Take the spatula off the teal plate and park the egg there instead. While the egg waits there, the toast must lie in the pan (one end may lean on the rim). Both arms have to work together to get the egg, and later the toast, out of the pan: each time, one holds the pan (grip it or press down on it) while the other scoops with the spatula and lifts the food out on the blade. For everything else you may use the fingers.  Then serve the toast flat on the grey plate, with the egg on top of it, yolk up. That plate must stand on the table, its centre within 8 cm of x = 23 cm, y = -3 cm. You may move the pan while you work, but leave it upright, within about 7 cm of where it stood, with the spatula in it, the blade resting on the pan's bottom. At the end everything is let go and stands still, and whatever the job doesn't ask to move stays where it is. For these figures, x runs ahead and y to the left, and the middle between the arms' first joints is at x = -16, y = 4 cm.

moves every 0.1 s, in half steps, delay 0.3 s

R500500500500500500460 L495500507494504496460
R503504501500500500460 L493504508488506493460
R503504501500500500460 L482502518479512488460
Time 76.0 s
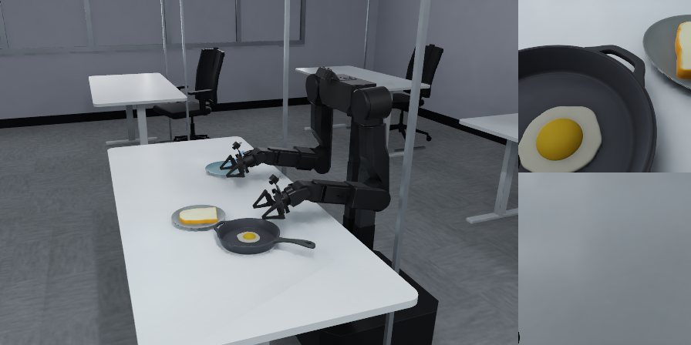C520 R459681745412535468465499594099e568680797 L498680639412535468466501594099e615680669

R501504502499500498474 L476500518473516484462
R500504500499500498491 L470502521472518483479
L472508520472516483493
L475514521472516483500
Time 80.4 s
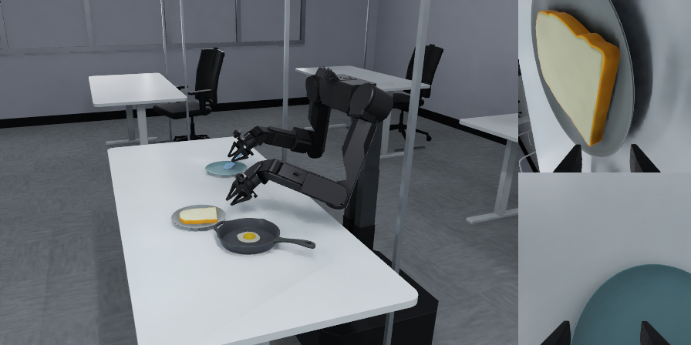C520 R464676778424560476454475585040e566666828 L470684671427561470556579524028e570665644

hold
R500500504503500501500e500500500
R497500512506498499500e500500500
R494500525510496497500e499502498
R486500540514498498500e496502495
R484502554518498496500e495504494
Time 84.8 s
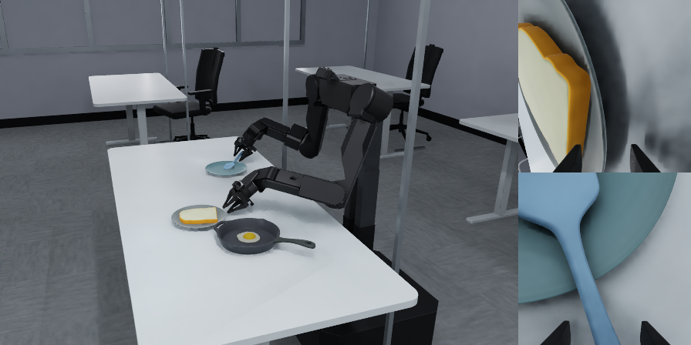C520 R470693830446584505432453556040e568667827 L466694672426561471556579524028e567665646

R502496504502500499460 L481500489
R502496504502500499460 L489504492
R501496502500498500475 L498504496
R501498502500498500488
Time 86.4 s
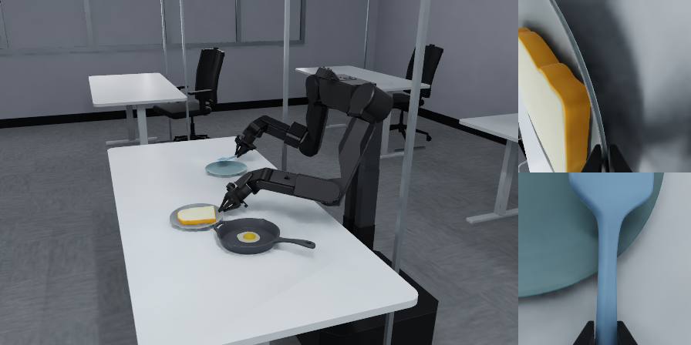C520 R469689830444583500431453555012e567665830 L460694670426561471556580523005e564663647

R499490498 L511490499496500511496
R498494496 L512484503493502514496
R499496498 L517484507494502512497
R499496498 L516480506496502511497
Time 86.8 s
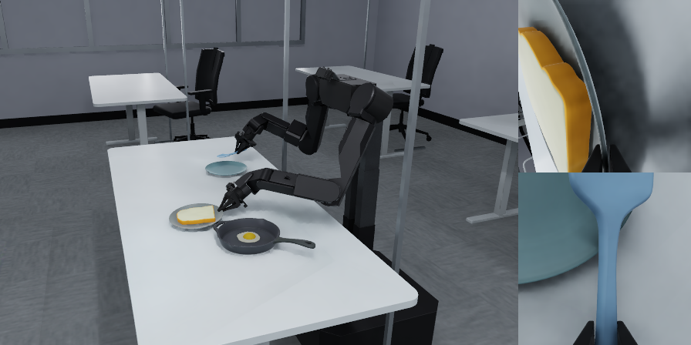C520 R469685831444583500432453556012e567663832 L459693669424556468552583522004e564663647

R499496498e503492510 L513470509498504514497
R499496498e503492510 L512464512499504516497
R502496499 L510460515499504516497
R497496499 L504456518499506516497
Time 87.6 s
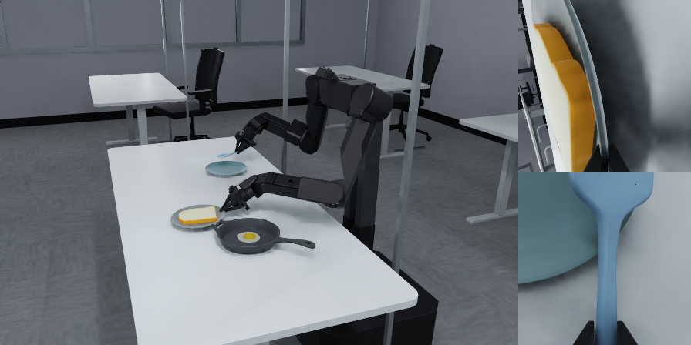C520 R469685831443582501432453556012e568663833 L461693668420548463545588516003e567665647

L503462516503506510497
L505464515503506510497
L502462514503504510497
L502470513503504507497
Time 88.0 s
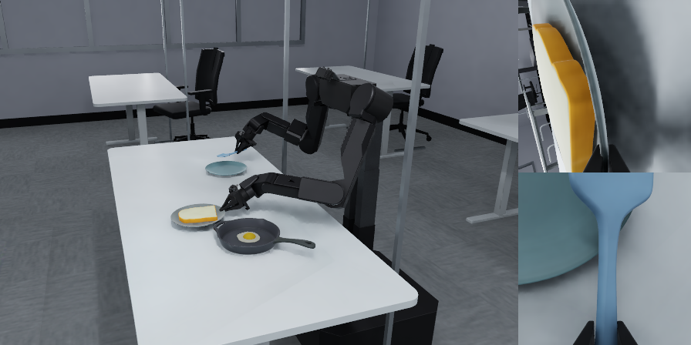C520 R469685831443582501432453556012e568663833 L462693668420547463544588516003e567665646

L500480509
L502490504
hold
hold
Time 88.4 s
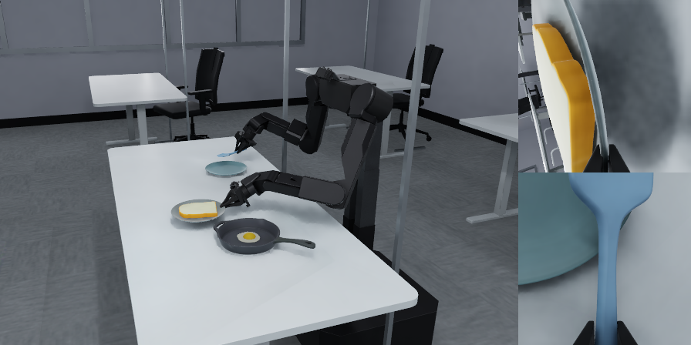C520 R469685831443582500432452556012e568663833 L462688670417544466541590516003e568665646

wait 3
R508502494497504499490 L509500509
R516504488496510497490 L515500517500504500497
R529508473492520497490 L533500537500510500497
R540516459488528497490 L547500551498512501497
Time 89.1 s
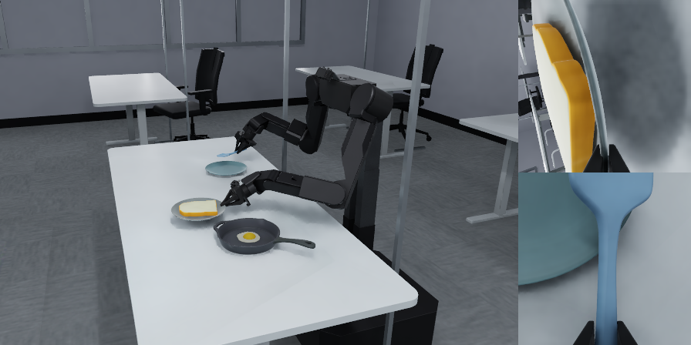C520 R469685831443582501432453556012e568664832 L462688670417544466541590516003e569665646

R529512464491520500490 L536500543500510500497
R526506466491518500490 L534498544500510500497
R529502468492526497490 L539494545499512503497
R525504464491520500490 L532490538500510504497
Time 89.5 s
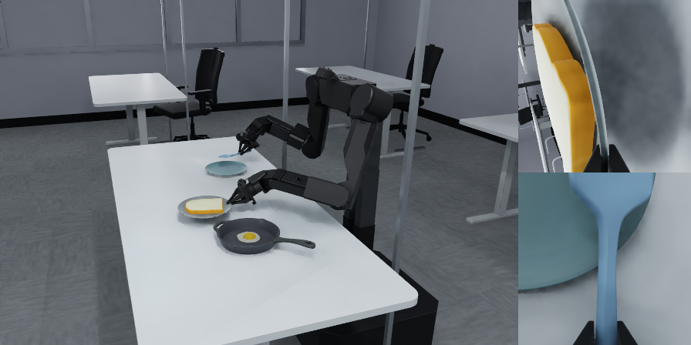C520 R475687825446584505440458568012e572669824 L470689678415545472543589514003e573667646

R525506455491520500490 L541500545500510500497
R526502461493526499490e521522446 L545498547498512501497
R519500462492518502490e519514460 L535494541499510503497
R523508460494516496490 L537496544501510502497
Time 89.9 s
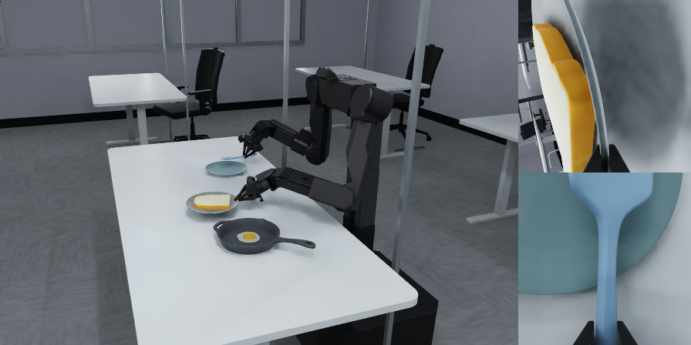C520 R480688821450586510450462578012e576673815 L476689685414545477544589511003e578669646

R527510465495526494490 L540496547498512501497
R521510461494518496490 L535496541498510501497
R511508459491512500490e511510459 L539498544500510500497
R510506475496516500490e510506471 L542496546499512503497
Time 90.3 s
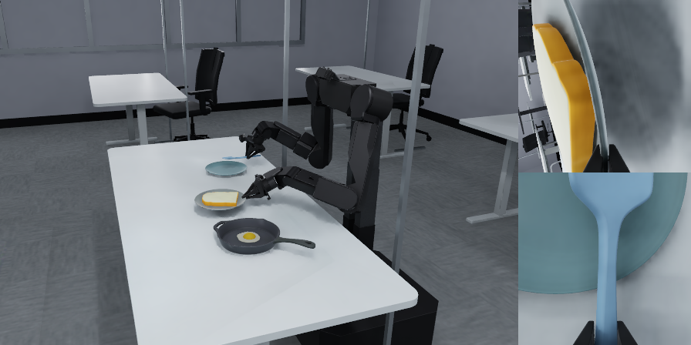C520 R485688815453587515464466587012e578676807 L484688694412544483544590508003e581670647

R513508481499512498490 L536494538499510503497
R511518477496506497490 L537504540501510497497
R507522488499506498490 L534504539501508497497
R507528492 L530508534502508495497
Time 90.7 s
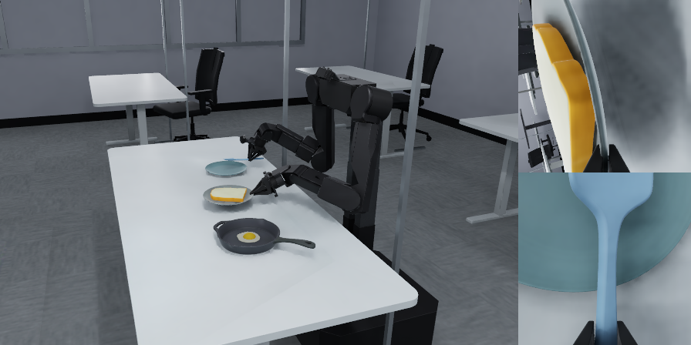C520 R487689809454588515472470591012e580678800 L492689702411545490544590504003e585672648

R507532492 L525518530500506491497
R507528497 L510522515500502487497
R511528499499502494490 L503526510502500486497
R511524499499502494490 L495518507502500490497
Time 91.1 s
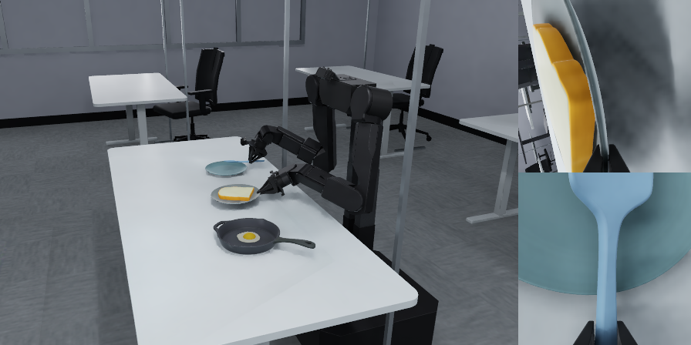C520 R486690807453587516474469592012e581679796 L498691707413549494548587502003e587673649

R511520499 L494520505502500490497
R508516498500502496528 L495518503499500494497
R508516498500502496528e508498503 L496518502497498495497
R510516497500502496524e508498503 L496518502497498495497
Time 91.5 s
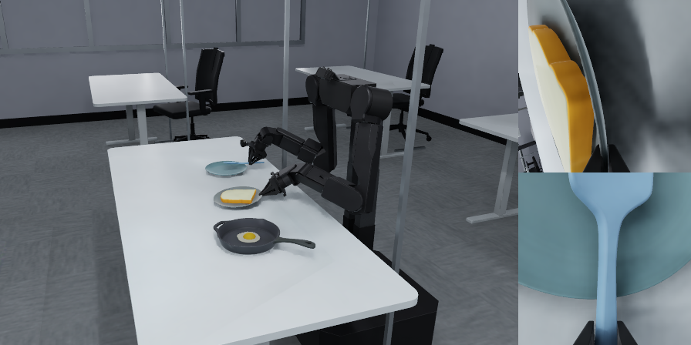C520 R486692807453587516474470592012e582679796 L499693709416554496554584503003e587673650

R511516499500500496506 L496518502
R505510502 L496518502
R503506501 L496518500
L496514502
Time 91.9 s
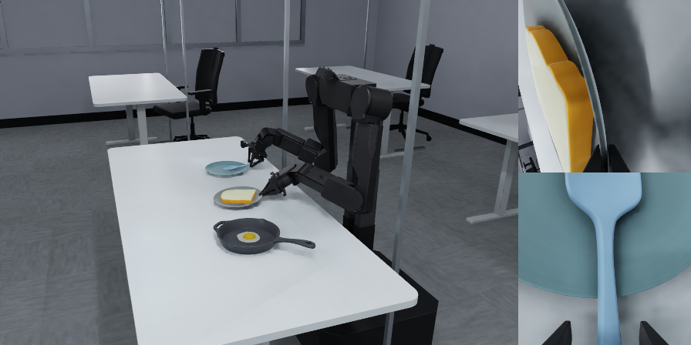C520 R487693807454587516474470592039e582679796 L499693709416554496554584503003e587673650

L497512499498500496522
L498512496498498496522
R503492501497500504500 L498506492496498497518
R503482501495500507500 L497502495
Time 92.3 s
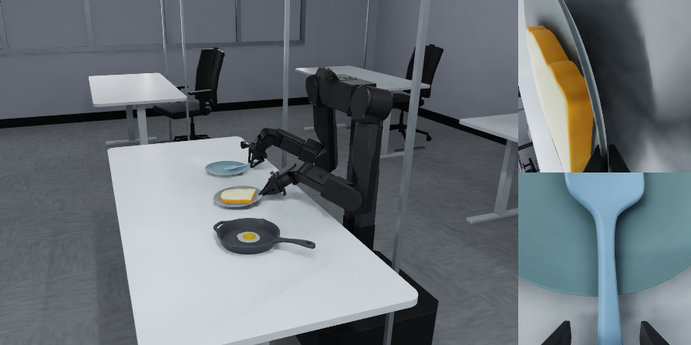C520 R487694807455588516474470592039e583679796 L499693710417555497555584503007e587673651

R504466500490498516506 L509496496
R504452500489496523506 L521492497
R511456504487496528500 L535480499
R511464504482496533500 L546466504
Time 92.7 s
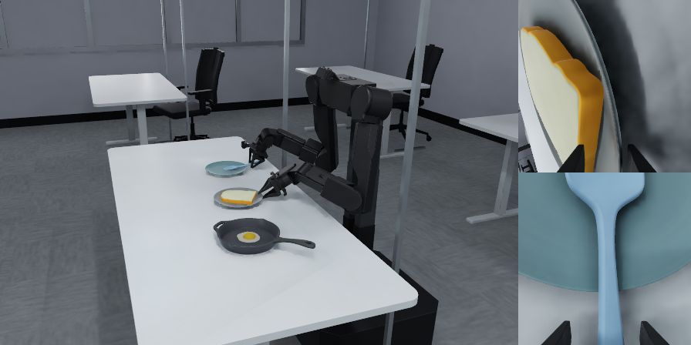C520 R488692807451586512475473593041e585678797 L500694710418556495556583502024e587674651

R516478506483498528500e557484508 L539434503506502504500
R514480507486498527500e552482506 L522410500507500505500
R512484503490496520500 L505404493505498511500
R510480502485496525500 L491420476514490511526
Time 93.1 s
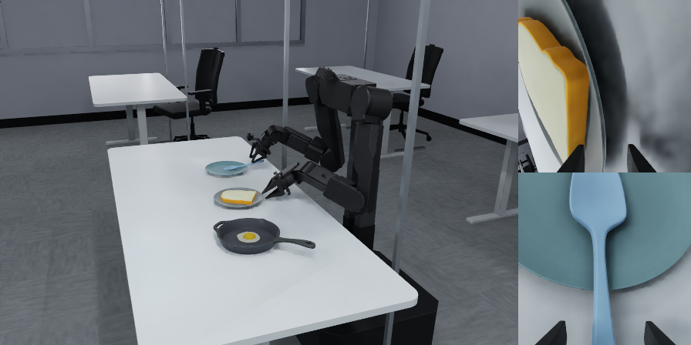C520 R489686807434575500477479595044e593676797 L506693710420560494560580501024e589674651

R509476500482496531500 L479434457522480509526
R516484506483498528500 L470448432523472511515
R516490506480496527500 L470458432522472509500
R512494506486498518500e528486507 L485474454516480506500
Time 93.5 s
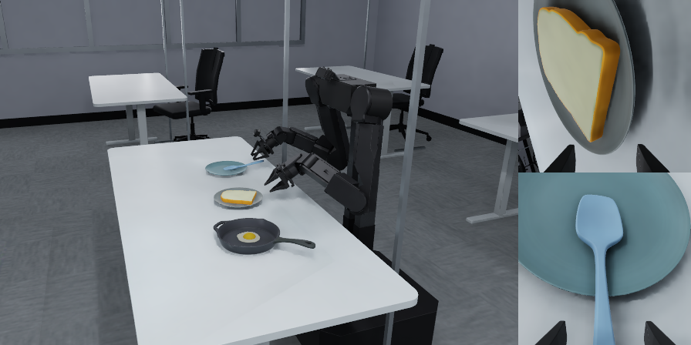C520 R490682807420560491477484596044e601673798 L505682704420560492559580511048e590674651

R511496510488500517500 L483480451516480506500
R510486502483496526500 L480486445521476503500
R508494503486496518500 L482488449514478502500
R508502507491500509500 L482494449513478500500
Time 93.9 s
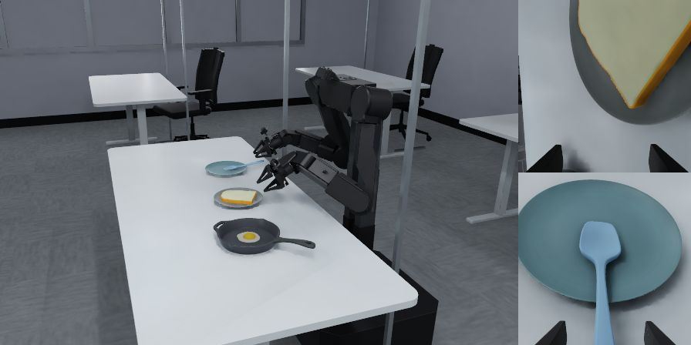C520 R493680808412544483477490597044e608671797 L500678694420559487553579530049e592674650

R504494503492500511500 L478500440519474498500
R503492501494498510500e512490512 L479504441513478498500
R503498501e511490519 L475512439512478497500
L473512433518474496500
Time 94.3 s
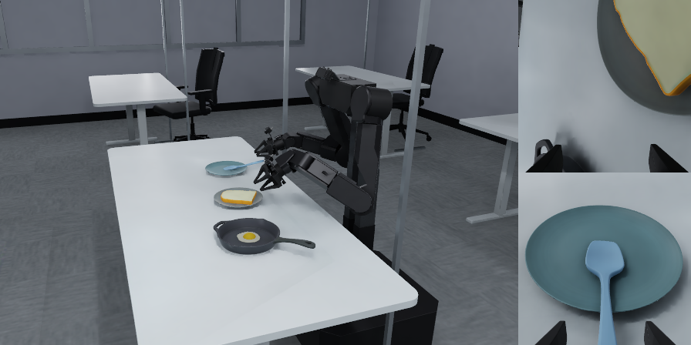C520 R494678808408532479476495597044e611669797 L496673684421559483545575549049e593675651

R496492500 L472508438512476497500
R493490499 L471504439512476497500
R495490498 L468504433518474496500
R496494500 L472504438514476498500
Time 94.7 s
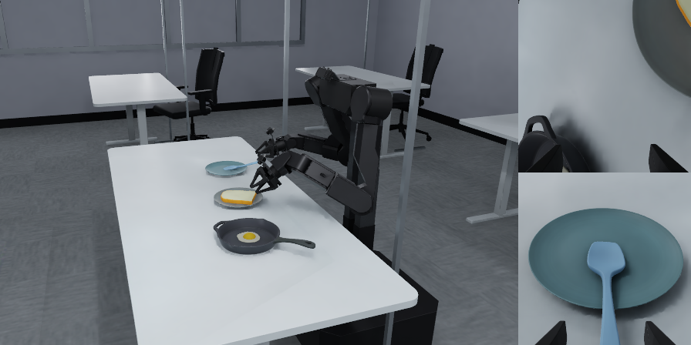C520 R495679808407531479476496597044e612668798 L492673674424561478538569562049e593675652

R497494499e503492516 L473504435513476498500
R497496499e506492517 L475510434518474496500
L477508442513478496500
L481506436514478498500
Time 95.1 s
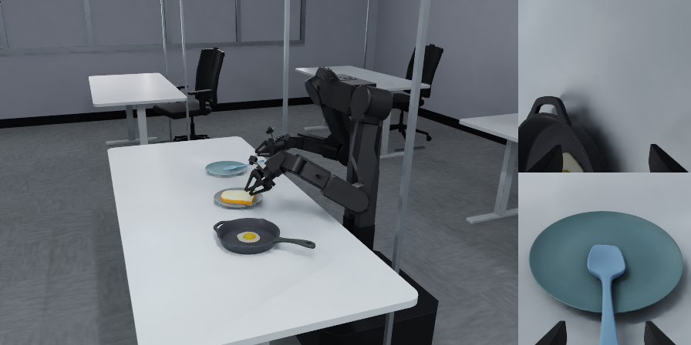C520 R494678808407530479477497597044e612668799 L488672664427564475528561574049e590675653

L485510432521476499500
L488512437514478498500
L492512437517480498500e490500507
Re507492514 L498514432524478500500
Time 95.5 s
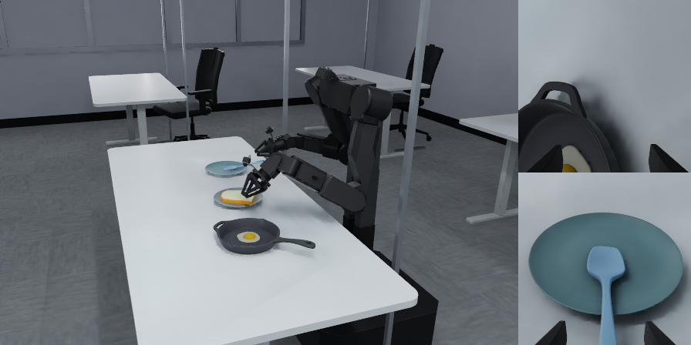C520 R494678808407530478475496597044e612667801 L485672653431567473516550585049e587675654

Re507490514 L499514438517480498500
L503514437515480499500
R498494501 L510518429522478500500
R498494501 L512518432518480500500
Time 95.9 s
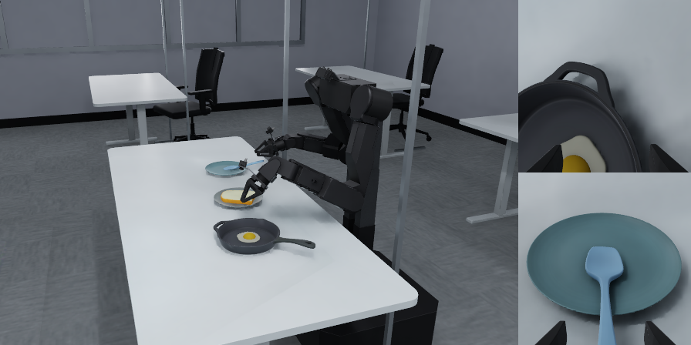C520 R495679808408531478476497597044e613667801 L484672642433570473504539592049e586675655

R498496501 L512518432518482500500
R498496501 L516518426523480502500
L517516423515480499500
L517516423515480499500
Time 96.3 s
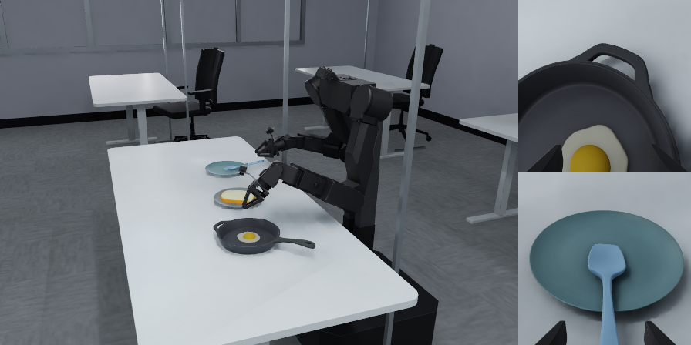C520 R495679808407531478476496597044e613666802 L485674635433571478494524597049e587675655

Re504492513 L517516423523480502500
Re505492515 L516516428517482498500
R504504498 L518516422517480498500
R500502500 L518516422522478500500
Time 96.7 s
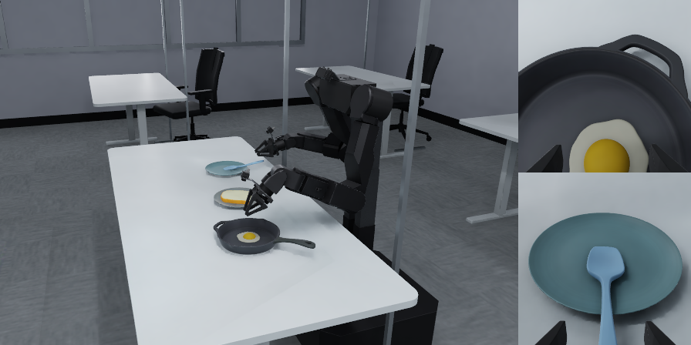C520 R494678808407530478476497597044e613666803 L488675623433572482482509598049e588675654

L516516428517480498500
L516516432515484499500
L514516440518486500500e503488470
L517516434517482498500e504486467
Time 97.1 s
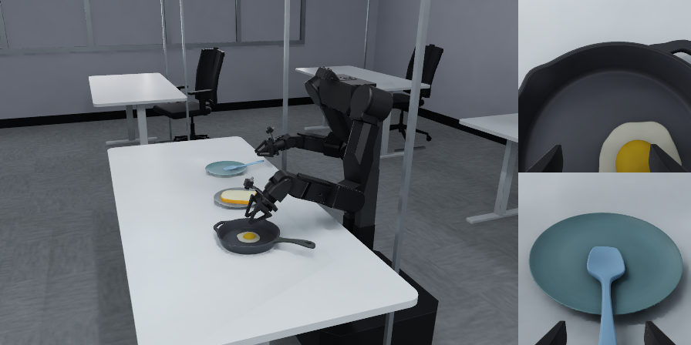C520 R494678808407530478475496597044e614665804 L491676611434573482470496595049e587674651

L514512447510488497500
L510510462508492498500
L510510464508492498500
Re504494509 L510510462508490498500
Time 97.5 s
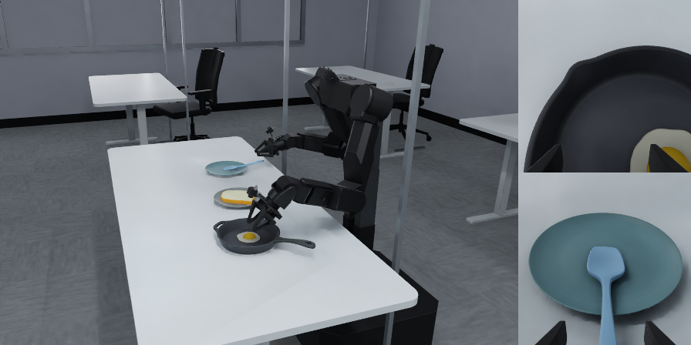C520 R494678808407530478476496597044e614665804 L493677603434573485463485592049e587673648

Re505494511 L510508464508492498500
L508508470506494499500
L509508472503494496500
L507508472505494497500e506490475
